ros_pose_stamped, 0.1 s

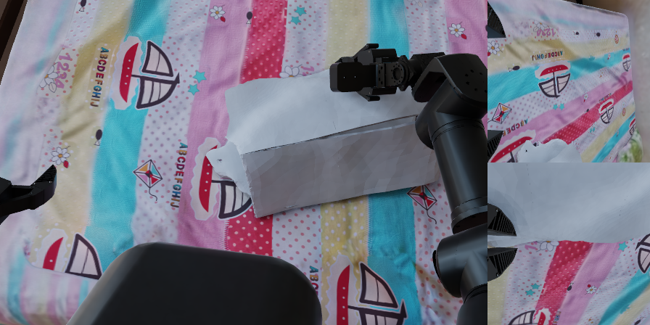R 665 -174 163, 44 43 -79, 83 15 55, 13. L 376 338 291, 80 -21 -56, -27 -96 -2, 94. Camera 48 -34 1083, 40 4 -91, 9 -100 0
right_pose: {position: {x: 0.6646, y: -0.1737, z: 0.1628}, orientation: {x: 0.567, y: 0.756, z: 0.324, w: 0.049}}
right_gripper: {position: 0.0130}
left_pose: {position: {x: 0.3763, y: 0.3384, z: 0.2907}, orientation: {x: 0.876, y: -0.124, z: 0.463, w: 0.057}}
left_gripper: {position: 0.0944}

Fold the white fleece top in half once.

right_pose: {position: {x: 0.6655, y: -0.1760, z: 0.1616}, orientation: {x: 0.571, y: 0.754, z: 0.321, w: 0.052}}
right_gripper: {position: 0.0352}
